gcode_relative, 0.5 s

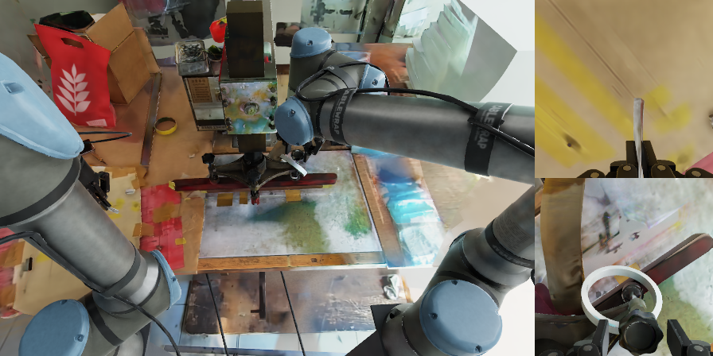R 432 -112 184, 0 0 -100, -57 -82 0, 52. L 381 454 51, -6 -12 -99, 91 -42 -1, 8. Camera -116 -13 764, 63 -2 -78, -4 -100 -1

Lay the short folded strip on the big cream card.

T1 G91 G1 X0.0 Y0.0 Z0.0 A0.0 B0.0 C0.0 S51.3
T2 G91 G1 X0.6 Y2.2 Z-29.0 A0.0 B-0.2 C-3.5 S23.3
